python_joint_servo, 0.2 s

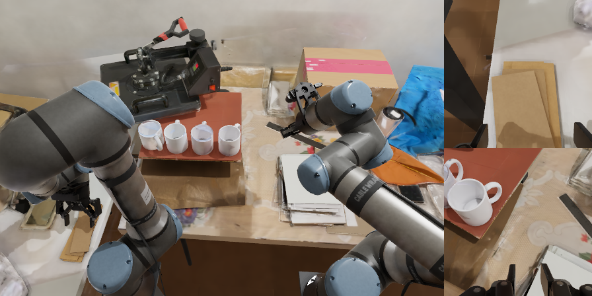R joints -52 -63 -127 -51 87 6, 414 -166 299, 43 26 -87, 52 -85 0, 29. L joints -39 -101 -134 -62 120 224, 179 534 14, -64 0 -77, 0 100 0, 87. Camera -202 1 968, 63 5 -78, 7 -100 0
right.servo_j([-0.900, -1.091, -2.218, -0.886, 1.510, 0.100])
right.gripper.move(0.029)
left.servo_j([-0.673, -1.767, -2.332, -1.090, 2.094, 3.903])
left.gripper.move(0.087)

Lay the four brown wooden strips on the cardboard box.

right.servo_j([-1.066, -0.923, -2.203, -1.075, 1.470, 0.173])
left.servo_j([-0.656, -1.792, -2.364, -1.026, 2.102, 3.921])
